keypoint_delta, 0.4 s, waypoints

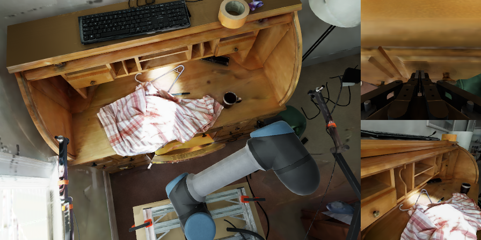R 487 1177 392, -16 79 59, 96 1 26, 1. Camera 1260, 0 94 33, 100 0 0

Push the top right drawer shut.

R497500507504500501496500499
